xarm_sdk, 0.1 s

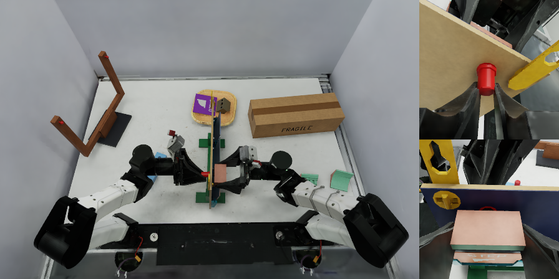R 161 -16 188, 3 100 2, 100 -3 0, 64. L 160 42 184, -1 -100 -3, -84 -1 55, 16. Camera -161 5 959, 51 1 -86, -1 -100 -2
right.set_servo_cartesian([161.2, -15.5, 187.7, -10.5, -89.0, -81.5])
right.set_gripper_position(608)
left.set_servo_cartesian([159.7, 41.5, 184.4, 92.8, -56.7, -2.6])
left.set_gripper_position(154)

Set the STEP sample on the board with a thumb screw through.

right.set_servo_cartesian([159.5, -11.6, 187.7, -13.2, -89.1, -78.5])
right.set_gripper_position(214)
left.set_servo_cartesian([165.9, 39.6, 177.8, 108.4, -82.5, -17.7])
left.set_gripper_position(0)
